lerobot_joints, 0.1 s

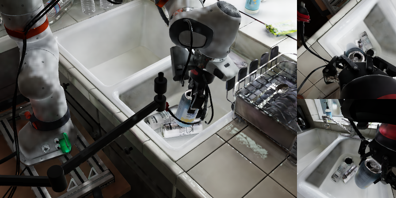R joints -27 -2 -12 -130 0 117 -3, 357 -291 60, -17 10 -98, 59 81 -2, 65. Camera -201 -838 832, 42 58 -70, 81 -58 0
{"j1.pos": -26.7, "j2.pos": -2.4, "j3.pos": -12.1, "j4.pos": -129.7, "j5.pos": -0.2, "j6.pos": 116.9, "j7.pos": -2.9, "grip.pos": 74}

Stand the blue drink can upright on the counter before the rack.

{"j1.pos": -29.6, "j2.pos": 1.0, "j3.pos": -15.7, "j4.pos": -115.9, "j5.pos": 0.4, "j6.pos": 104.8, "j7.pos": 0.7, "grip.pos": 73}
